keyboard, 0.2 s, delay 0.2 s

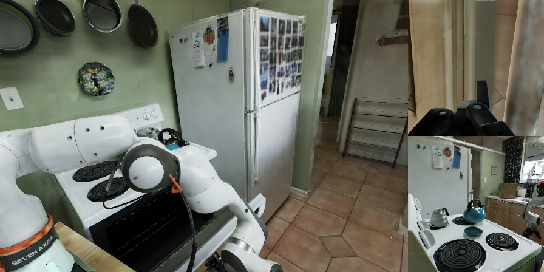R -37 786 558, -55 63 55, -45 -78 44, 48. Camera 837, -3 36 93, 100 8 0

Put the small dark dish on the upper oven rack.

> d4 r4 s3 x1
